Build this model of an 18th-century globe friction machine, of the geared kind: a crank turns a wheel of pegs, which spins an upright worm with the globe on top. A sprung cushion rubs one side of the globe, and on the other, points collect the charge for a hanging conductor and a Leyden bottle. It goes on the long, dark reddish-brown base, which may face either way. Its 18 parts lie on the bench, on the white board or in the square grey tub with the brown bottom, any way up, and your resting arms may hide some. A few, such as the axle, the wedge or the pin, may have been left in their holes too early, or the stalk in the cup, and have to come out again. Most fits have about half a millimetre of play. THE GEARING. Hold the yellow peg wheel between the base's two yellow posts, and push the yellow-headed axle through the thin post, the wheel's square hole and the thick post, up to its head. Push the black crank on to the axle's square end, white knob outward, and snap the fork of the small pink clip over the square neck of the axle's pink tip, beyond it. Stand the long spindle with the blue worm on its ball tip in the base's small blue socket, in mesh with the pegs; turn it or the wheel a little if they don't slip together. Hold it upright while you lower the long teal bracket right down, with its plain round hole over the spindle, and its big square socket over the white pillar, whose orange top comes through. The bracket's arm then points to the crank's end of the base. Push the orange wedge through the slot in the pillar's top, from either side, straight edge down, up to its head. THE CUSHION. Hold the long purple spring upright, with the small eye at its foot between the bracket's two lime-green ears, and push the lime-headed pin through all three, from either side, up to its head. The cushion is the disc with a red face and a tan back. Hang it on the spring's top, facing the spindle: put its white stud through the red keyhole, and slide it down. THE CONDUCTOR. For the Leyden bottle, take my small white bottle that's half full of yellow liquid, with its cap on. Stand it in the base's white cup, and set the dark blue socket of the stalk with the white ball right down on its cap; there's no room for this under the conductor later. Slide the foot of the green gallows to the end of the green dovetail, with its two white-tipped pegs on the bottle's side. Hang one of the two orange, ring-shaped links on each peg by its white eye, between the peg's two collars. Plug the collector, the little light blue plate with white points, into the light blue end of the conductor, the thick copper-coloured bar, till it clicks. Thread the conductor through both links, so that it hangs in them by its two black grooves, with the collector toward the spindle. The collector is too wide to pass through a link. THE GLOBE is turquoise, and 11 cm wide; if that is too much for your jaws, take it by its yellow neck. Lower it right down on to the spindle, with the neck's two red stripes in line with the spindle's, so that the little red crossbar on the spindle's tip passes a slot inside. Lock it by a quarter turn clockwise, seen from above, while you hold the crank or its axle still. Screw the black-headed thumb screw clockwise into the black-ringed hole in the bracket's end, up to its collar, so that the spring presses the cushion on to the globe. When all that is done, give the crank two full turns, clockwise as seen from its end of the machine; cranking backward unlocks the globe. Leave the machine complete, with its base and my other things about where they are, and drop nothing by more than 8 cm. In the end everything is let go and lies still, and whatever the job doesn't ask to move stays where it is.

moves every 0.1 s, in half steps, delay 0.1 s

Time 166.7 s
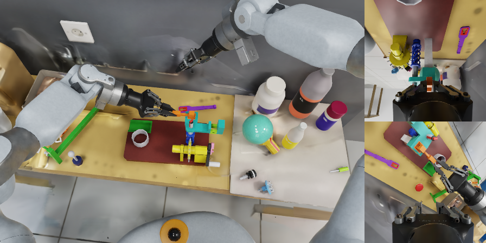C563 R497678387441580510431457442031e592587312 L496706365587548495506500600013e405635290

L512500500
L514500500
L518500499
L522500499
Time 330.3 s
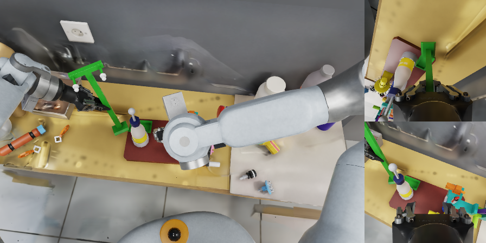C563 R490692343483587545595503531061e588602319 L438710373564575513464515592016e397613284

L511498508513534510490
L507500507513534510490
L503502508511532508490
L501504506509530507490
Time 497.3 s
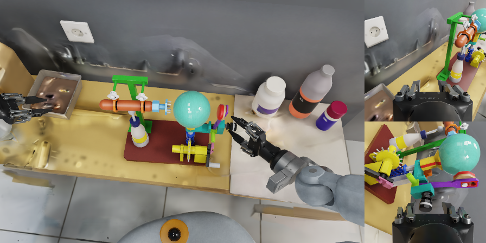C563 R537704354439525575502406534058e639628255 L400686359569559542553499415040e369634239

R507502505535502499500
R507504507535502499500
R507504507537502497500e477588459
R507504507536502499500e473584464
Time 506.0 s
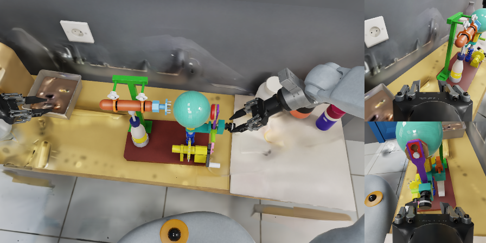C563 R538707352429570495507514599048e618595293 L400686359569559542553499415040e369634239

R491490495535500507500
R491490495535498507500
R492494497536500505500
R492494497536500505500
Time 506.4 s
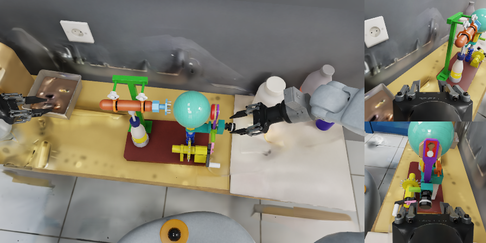C563 R538707353427568511506490599048e626598283 L400686359569559542553499415040e369634239

R493492495536498505500
R494492497536498505500e538552441
R492494499535498507500e537560438
R492492501537500507500
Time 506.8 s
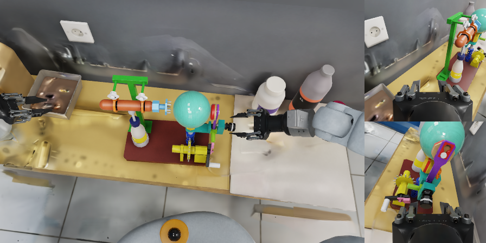C563 R537707353426561528505463593048e633606272 L400686359569559542553499415040e369634239

R494494497536500505500
R492492497535498507500e520566444
R494490503537498507500e512560455
R498496500536498505500e507548461
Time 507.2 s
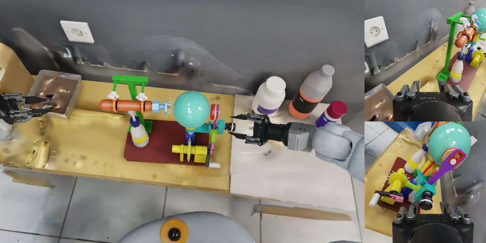C563 R537706354424547544505436577048e639622258 L400686359569559542553499415040e369634239

R494498497534496503500
R496494501536498503500
R497496504536498503500
R500498502534498503500
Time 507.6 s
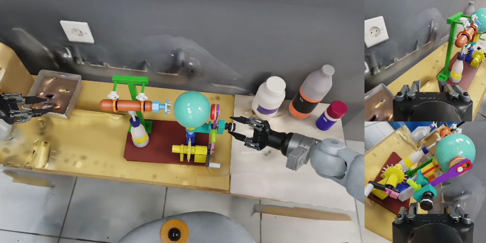C563 R536706353422536551503420559048e639632251 L400686359569559542553499415040e369634239

R501494506536498503500
R501496504536496503500
R503498506536498503500
R503498506536498501500
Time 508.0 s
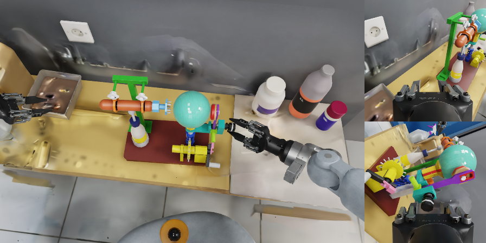C563 R536705353420520556501407536048e637645244 L400686359569559542553499415040e369634239

R501498504534496501500
R503496506534496501500
R505498509536498501500
R503498506536498499500
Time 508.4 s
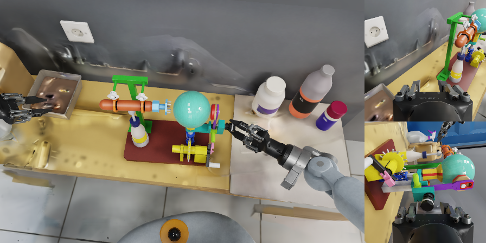C563 R536704353418505556500400509048e632657240 L400686359569559542553499415040e369634239

R503500506535498499500e481538509
R503496506536496499500e479534517
R503500506537496497500
R503500508535498497500
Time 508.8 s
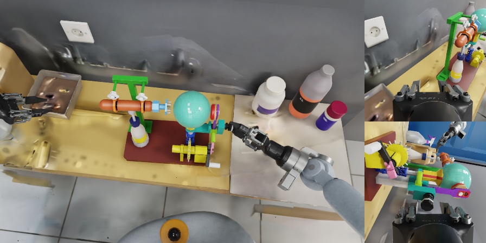C563 R536704353416491553499402481048e628666241 L400686359569559542553499415040e369634239

R503498508535496497500
R501498506537496497500
R503498508537498497500
R501498506535498497500
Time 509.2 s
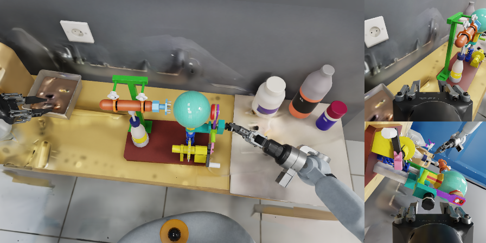C563 R536703353414480546497410456048e623673245 L400686359569559542553499415040e369634239

R503498506535498495500
R503498506537496495500
R501498508520498499500
R501500510
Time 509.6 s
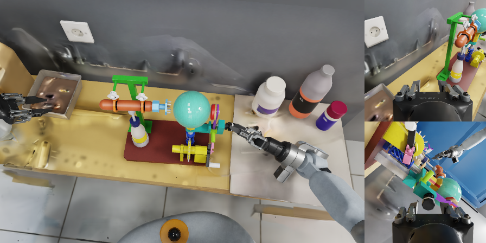C563 R536703353412473538496424435048e619678250 L400686359569559542553499415040e369634239

hold
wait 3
R501500496508498497500
R499502492517496494500
R499504494519494493500
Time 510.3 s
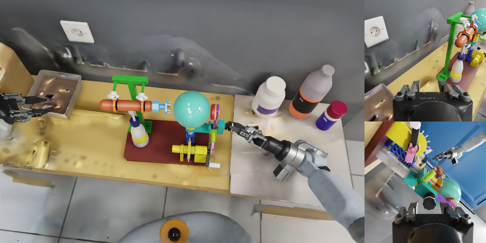C563 R536703353411472536495428431048e618679251 L400686359569559542553499415040e369634239

R499504496515496494500
R502502502506498497460
R500500500500500500460
R500500500500500500464
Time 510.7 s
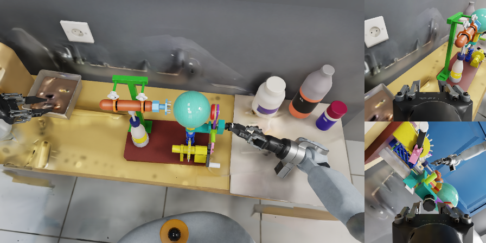C563 R536704353409472531495434425032e617679254 L400686359569559542553499415040e369634239

R500500500500500500473
R500500500500500500473
R500500500500500500473
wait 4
R500498500493498495490
R498496502483494490490
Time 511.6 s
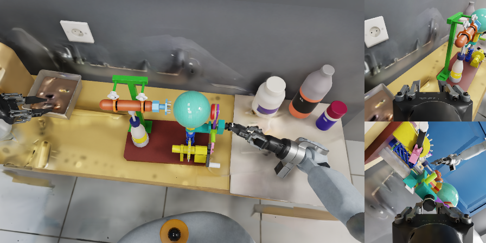C563 R536704353409473531495433426028e617678254 L400686359569559542553499415040e369634239

R498496502480494485490
R498496500482494485490
R498498498475494492490
R498498498466498499490
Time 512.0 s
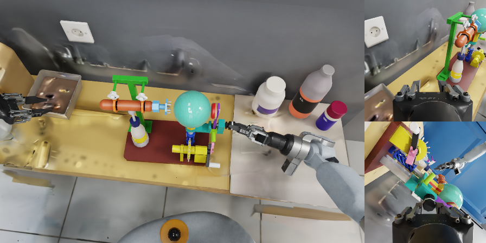C563 R536703353406485531492423437028e623672254 L400686359569559542553499415040e369634239

R498500498463500503490
R496498497463498503490
R498498498463498503490
R498498498465500501490
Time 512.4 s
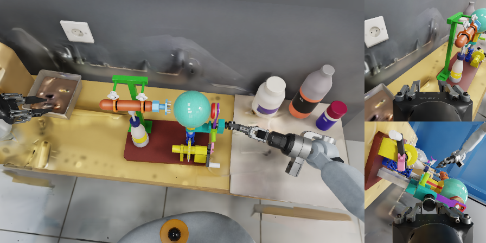C563 R536703353406492533494408460028e626667253 L400686359569559542553499415040e369634239

R498498498465502501490e524458503
R498498498465502503490e527452510
R498500498463502503490
R498498498463504503490
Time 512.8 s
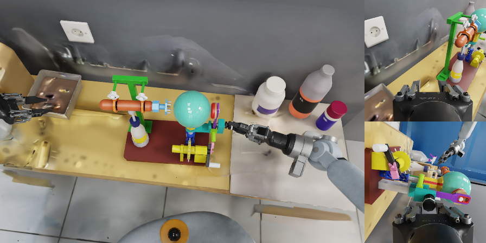C563 R536704353407499536496401487028e630660253 L400686359569559542553499415040e369634239

R498498498465506501490
R498498500465504501490e522442517
R498498500465504501490e521438523
R498498500466504499490
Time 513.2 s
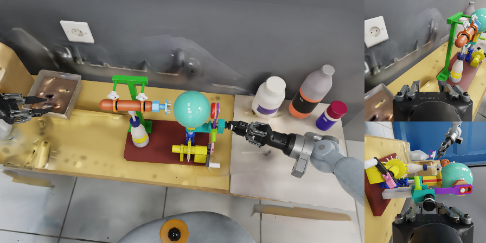C563 R536704353408507539498401515028e634651254 L400686359569559542553499415040e369634239

R498498500464504499490
R498498500464504499490
R498498500466504499490
R498498500465504501490
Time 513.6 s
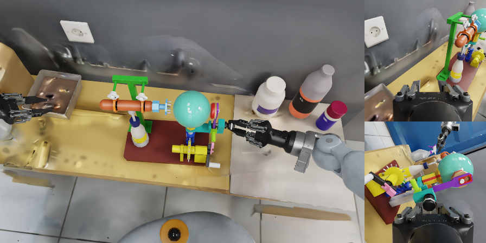C563 R536704353410518539500409542027e636642257 L400686359569559542553499415040e369634239

R498498500465502501490
R498498500465500501490
R498498500465498501490
R498498500465498501490
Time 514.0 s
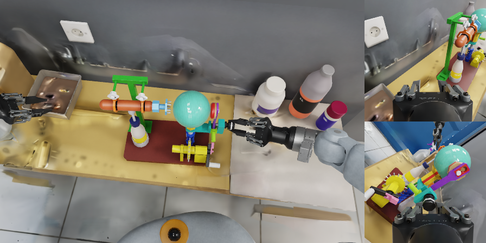C563 R535705353410527534502424565027e637638259 L400686359569559542553499415040e369634239

R499498504465498503490
R499498504465496505490
R499496504465496507490
R499496504465498507490
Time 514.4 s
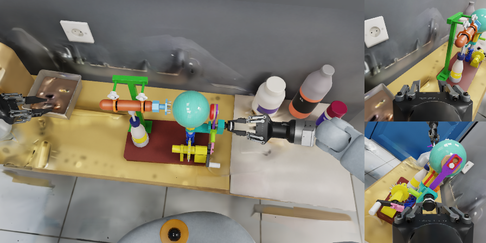C563 R535705352408532523502445583027e636640261 L400686359569559542553499415040e369634239

R499496506465498507490e487542506
R499496506466498509490e483550506
R499494506466498511490
R501496504464498509490
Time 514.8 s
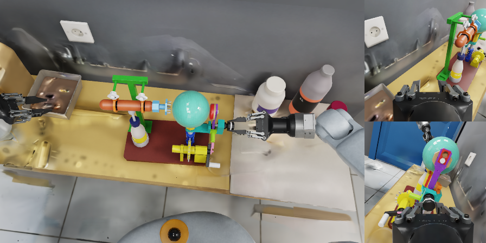C563 R535705352406531512502470595027e633647263 L400686359569559542553499415040e369634239

R499494504464498509490
R499494504464500509490
R499496504464500509490
R500496502465500507490
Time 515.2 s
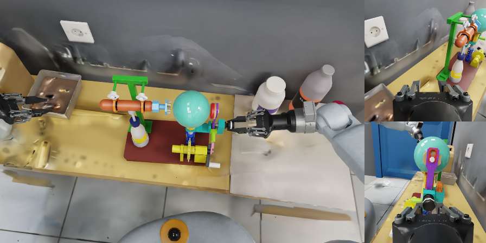C563 R535705351404528503502497600027e630653267 L400686359569559542553499415040e369634239

R499496504465500507490
R499496504465500505490
R499496504465500505490
R500496502463500503490
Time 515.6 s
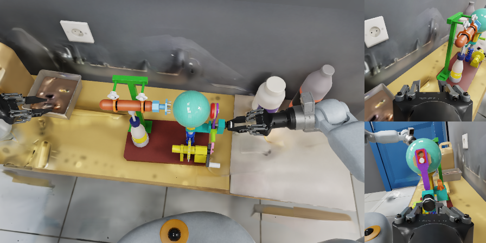C563 R535705351403524496502524597027e627656270 L400686359569559542553499415040e369634239

R500496502463500503490
R500498502463500503490
R500498502479500503490
hold
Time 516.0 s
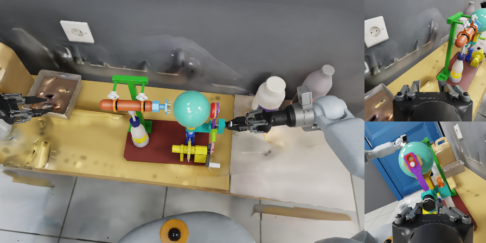C563 R535704351403520490501548588027e625658274 L400686359569559542553499415040e369634239

hold
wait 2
R500498500486500500490
R500498498474502500490
R500498500469502504490
